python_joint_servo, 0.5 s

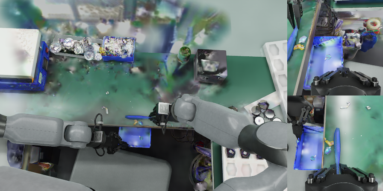R joints 24 47 -104 93 40 -8 -25, 405 -104 11, 0 42 -91, 97 20 10, 11. L joints 18 -50 74 -96 -37 19 1, 271 -38 -52, 12 -63 -77, -98 -19 0, 2. Camera 132 -136 1184, 30 7 -95, 23 -97 0
right.servo_j([0.419, 0.820, -1.818, 1.618, 0.692, -0.135, -0.438])
right.gripper.move(0.011)
left.servo_j([0.313, -0.880, 1.292, -1.672, -0.646, 0.328, 0.023])
left.gripper.move(0.002)

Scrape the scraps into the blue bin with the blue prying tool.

right.servo_j([0.427, 0.766, -1.849, 1.717, 0.663, -0.168, -0.394])
right.gripper.move(0.000)
left.gripper.move(0.000)
